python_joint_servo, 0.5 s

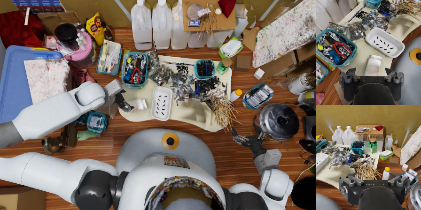R joints -119 76 70 135 19 -32 -38, 301 -322 167, 78 23 -58, 27 -96 -2, 102. L joints 116 11 -57 -125 -71 42 10, 357 229 140, 24 -32 -92, -79 -61 1, 91. Camera 112 54 1128, 23 3 -97, 13 -99 0
right.servo_j([-2.069, 1.327, 1.226, 2.364, 0.326, -0.565, -0.658])
right.gripper.move(0.102)
left.servo_j([2.024, 0.191, -0.999, -2.186, -1.245, 0.731, 0.175])
left.gripper.move(0.091)

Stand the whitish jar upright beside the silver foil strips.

left.servo_j([2.127, 0.860, -1.013, -2.040, -1.672, 0.739, 0.029])
left.gripper.move(0.090)
